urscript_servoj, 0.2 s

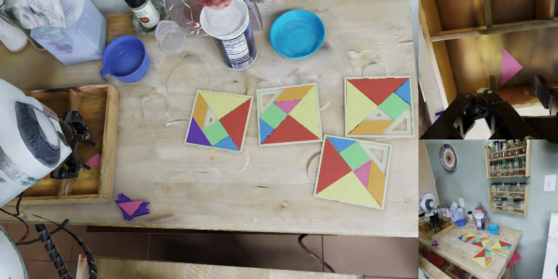R joints 54 3 -17 -149 0 151 129, 349 265 62, -1 -2 -100, 100 -5 -1, 48. Camera 144 -205 856, 28 24 -93, 7 -97 -23
servoj([0.9484, 0.0464, -0.2960, -2.5926, 0.0040, 2.6400, 2.2585])
rq_move(115)

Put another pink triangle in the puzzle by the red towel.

servoj([0.9459, 0.1212, -0.2850, -2.5898, 0.0657, 2.7246, 2.2047])
